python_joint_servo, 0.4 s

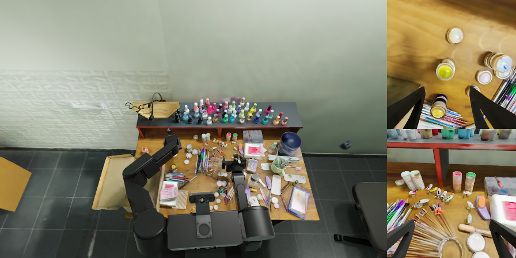R joints 4 5 -1 -104 -5 0 32, 447 -225 124, 93 1 -37, 1 -100 -1, 99. L joints 58 -21 -73 75 66 61 -73, 539 144 120, 18 3 -98, 18 -98 1, 59. Camera -109 28 1403, 52 -2 -85, -6 -100 -2
right.servo_j([0.065, 0.080, -0.013, -1.821, -0.088, -0.001, 0.559])
right.gripper.move(0.099)
left.servo_j([1.013, -0.360, -1.266, 1.307, 1.159, 1.060, -1.269])
left.gripper.move(0.059)

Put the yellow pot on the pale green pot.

left.servo_j([1.033, -0.377, -1.279, 1.323, 1.147, 1.057, -1.273])
left.gripper.move(0.060)
